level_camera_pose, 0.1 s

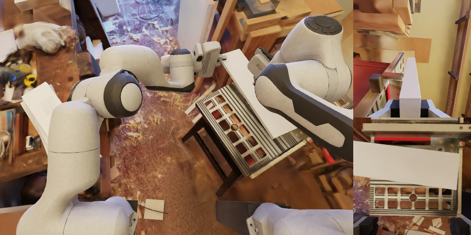R 288 586 318, 1 100 -1, 52 -1 -86, 77. L 212 771 591, 99 6 14, 5 -100 8, 15. Camera 852, 0 93 37, 100 0 0
R572647329501600499552499414077 L553693398599506514505400508015

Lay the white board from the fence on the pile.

R572647330500600500552499414078 L539687396600506494506401508000
